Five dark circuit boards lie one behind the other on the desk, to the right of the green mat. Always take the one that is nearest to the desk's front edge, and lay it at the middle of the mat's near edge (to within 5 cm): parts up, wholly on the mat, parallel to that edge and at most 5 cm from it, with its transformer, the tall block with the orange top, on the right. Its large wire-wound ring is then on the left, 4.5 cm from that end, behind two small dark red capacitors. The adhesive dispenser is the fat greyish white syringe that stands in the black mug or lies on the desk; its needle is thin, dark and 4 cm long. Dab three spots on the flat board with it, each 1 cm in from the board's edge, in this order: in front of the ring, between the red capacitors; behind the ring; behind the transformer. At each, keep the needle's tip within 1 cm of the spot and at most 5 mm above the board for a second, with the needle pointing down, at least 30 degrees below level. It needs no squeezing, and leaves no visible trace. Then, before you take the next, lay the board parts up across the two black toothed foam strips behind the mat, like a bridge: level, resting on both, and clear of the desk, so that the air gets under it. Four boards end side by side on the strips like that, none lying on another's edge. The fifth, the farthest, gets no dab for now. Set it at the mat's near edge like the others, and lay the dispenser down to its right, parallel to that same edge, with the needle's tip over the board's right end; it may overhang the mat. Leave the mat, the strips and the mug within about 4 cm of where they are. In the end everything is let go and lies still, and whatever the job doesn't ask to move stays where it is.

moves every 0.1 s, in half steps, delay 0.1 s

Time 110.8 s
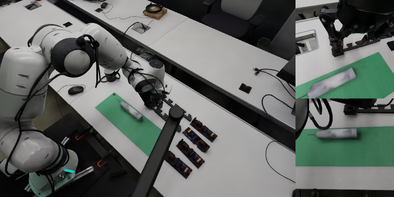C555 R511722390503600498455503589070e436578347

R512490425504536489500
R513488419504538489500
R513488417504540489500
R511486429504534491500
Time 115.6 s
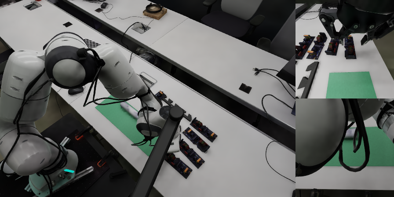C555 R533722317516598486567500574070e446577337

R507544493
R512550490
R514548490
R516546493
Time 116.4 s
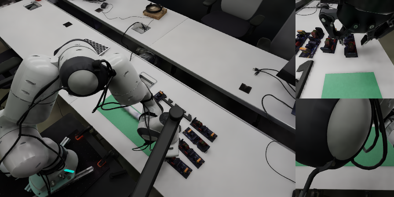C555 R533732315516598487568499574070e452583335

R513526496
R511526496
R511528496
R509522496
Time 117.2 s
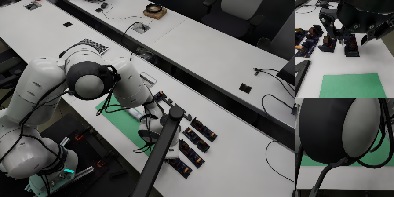C555 R534736315516598486568499574070e454586335

R506508499498500500460
R504508499498500500460
R504506499498500500460
R502504498498500500460
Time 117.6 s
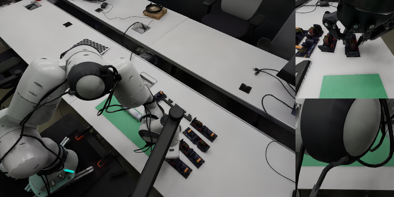C555 R535737315516598486567500574041e455587335

R502500500498500500464
R500498500500500500474
R500498500500500500477
R500498500500500500477
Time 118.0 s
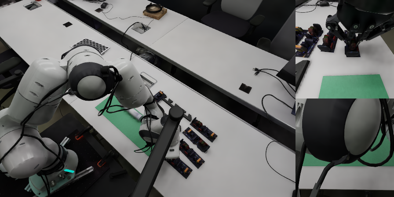C555 R535737314516598486567500574023e455587336

R500498500500500500477
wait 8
R496474497
R495450493
R483418495
R465392500
R433394520503500505490
R408406536505502507490
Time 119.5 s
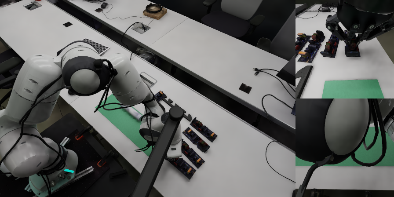C555 R537729313519597484567499574023e451583337

R410436536504502509490
R401460543504502509490
R398478544503502507490
R395486550503502507490
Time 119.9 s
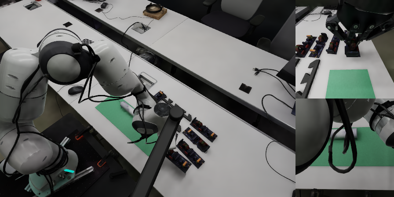C555 R529720319518597485567499575023e441574338

R418486536
R420484538
R421482541
R414482545
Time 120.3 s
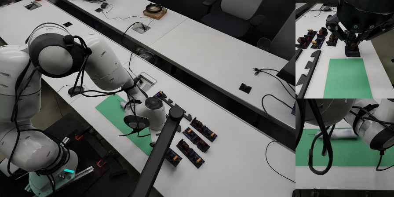C555 R518721326516598485567501574023e435572341

R407482552
R402482555
R405482554
R405482554
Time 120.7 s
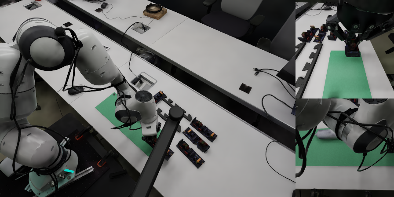C555 R507721334516598485567501574023e427569344

R405482552
R405484552
R426484535
R426486535
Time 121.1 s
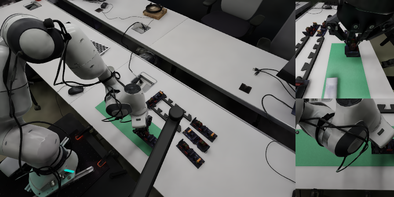C555 R495720343516597484567501574023e418567346

R424486539
R419486544
R409488551
R405488554
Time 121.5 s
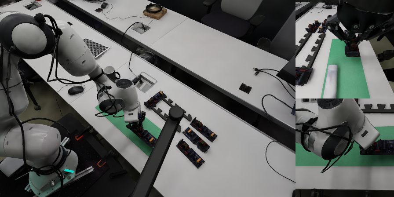C555 R487720350517597484567500574023e411566347

R403490553
R426490535
R425494533
R424496535
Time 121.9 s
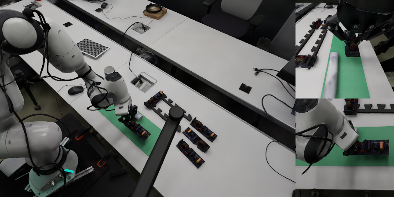C555 R476720359518597485566499575023e402566349

R420498538501502506490
R413510543501502506490
R409522544501502506490
R421526534501502506490
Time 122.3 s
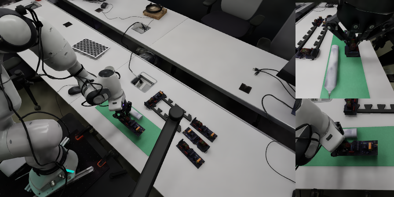C555 R466721367518597486566498575023e397566349

R432536526499504506490
R449540521
R467536516
R482540511
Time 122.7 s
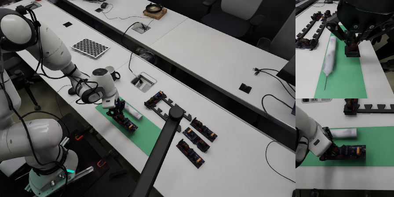C555 R456725371516598486566500575023e394567351

R495540505
R502538500
R504528499
R504524501
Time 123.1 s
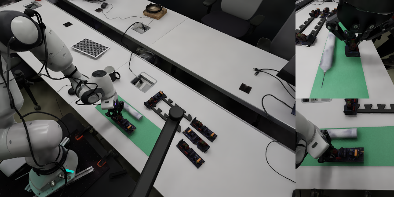C555 R454730372516598485566501575023e395571355

R502522502
R499522504
R498520502
R500520502
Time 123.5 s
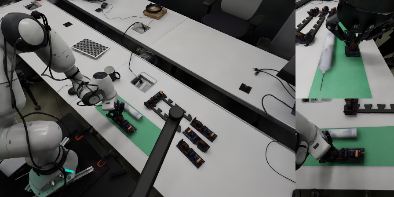C555 R455733372516598485567501574023e396573357

R500518500
R500514502
R500510500
R498506502
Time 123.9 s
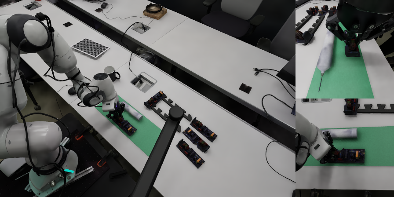C555 R455735372516597485568501574023e397575358

R498504502
hold
hold
hold
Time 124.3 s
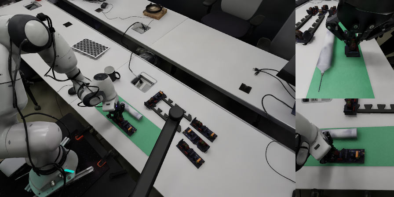C555 R455736372516598485567500574023e398575358

hold
hold
hold
hold
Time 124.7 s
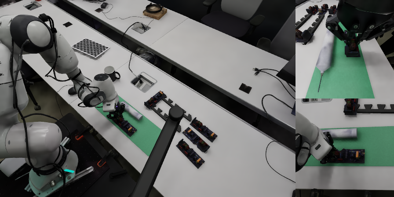C555 R455736372516598485567501574023e399575358

hold
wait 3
R498498500500500500540
R498498500500500500540
R498498500500500500540
